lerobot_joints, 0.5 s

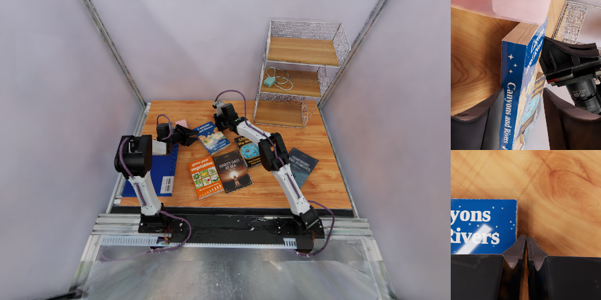R joints 32 153 128 -13 -11 5, 553 84 19, 56 58 -59, 61 -77 -18, 0. L joints 3 117 53 30 37 -69, 461 197 52, 70 -57 -43, 34 -26 90, 39. Camera -114 11 864, 51 2 -86, 2 -100 -1
{"right_j1.pos": 32.1, "right_j2.pos": 152.8, "right_j3.pos": 128.1, "right_j4.pos": -13.4, "right_j5.pos": -10.7, "right_j6.pos": 5.0, "right_grip.pos": 0, "left_j1.pos": 2.6, "left_j2.pos": 116.6, "left_j3.pos": 53.0, "left_j4.pos": 30.5, "left_j5.pos": 36.9, "left_j6.pos": -69.3, "left_grip.pos": 46}

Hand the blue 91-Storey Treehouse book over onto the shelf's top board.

{"right_j1.pos": 31.5, "right_j2.pos": 153.7, "right_j3.pos": 128.9, "right_j4.pos": -16.1, "right_j5.pos": -18.5, "right_j6.pos": 10.5, "right_grip.pos": 0, "left_j1.pos": 0.3, "left_j2.pos": 118.9, "left_j3.pos": 57.9, "left_j4.pos": 44.0, "left_j5.pos": 43.3, "left_j6.pos": -77.9, "left_grip.pos": 46}
